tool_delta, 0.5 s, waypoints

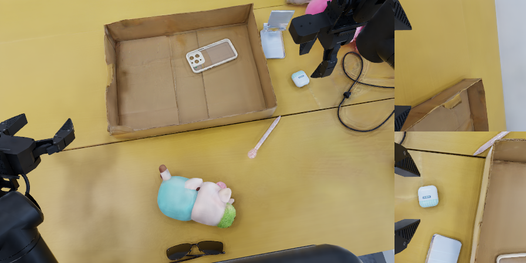R 313 680 445, 0 100 1, -30 -1 95, 70. L -357 643 269, 10 58 81, 99 -1 -11, 108. Camera 769, 0 94 34, 100 0 0

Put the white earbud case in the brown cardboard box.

R500498573501501483501
